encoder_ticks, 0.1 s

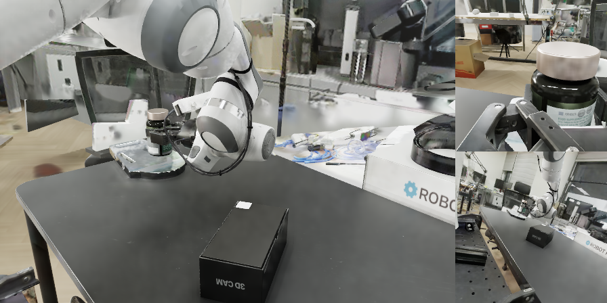R joints 6 66 23 -75 76 112 42, 599 496 126, -20 98 -8, 98 20 1, 63. Camera 50 -404 449, 62 70 -35, 75 -66 0
2114,2804,2309,1192,2912,3327,2523,63

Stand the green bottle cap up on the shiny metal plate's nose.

2138,2892,2302,1287,2904,3321,2534,23
